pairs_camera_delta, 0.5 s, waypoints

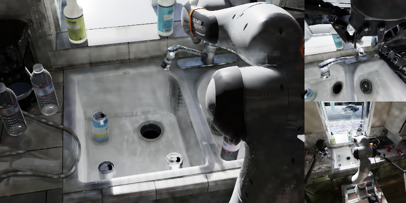R 213 -235 1171, 4 24 97, 100 7 -6, 60. Camera 890, 0 -71 -71

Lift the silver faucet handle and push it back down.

position x=-3 y=+16 z=-22 rotation rx=-1.3 ry=+0.8 rz=+0.7
